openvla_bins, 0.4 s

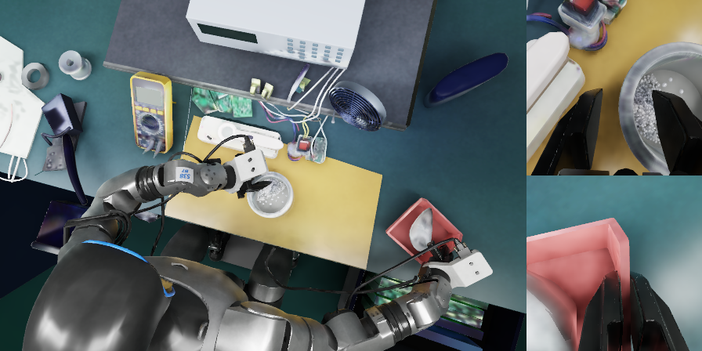R 394 160 790, 55 -40 74, 56 83 3, 5. L 4 -3 811, 71 -5 70, 28 94 -21, 36. Camera 876, -9 -9 -99

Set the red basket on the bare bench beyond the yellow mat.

129 128 131 128 129 127 86 133 129 137 128 128 127 0
